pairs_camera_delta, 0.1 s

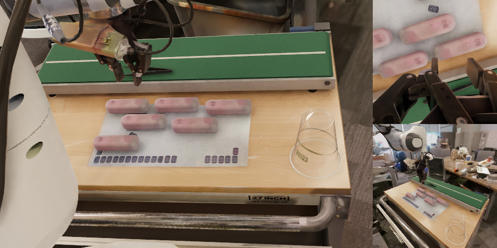R -118 -95 944, 15 69 71, -89 -21 40, 41. Camera 697, -16 -68 -72

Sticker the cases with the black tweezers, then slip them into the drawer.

position x=+2 y=-8 z=+6 rotation rx=+0.9 ry=+6.4 rz=+6.9 grip=-1
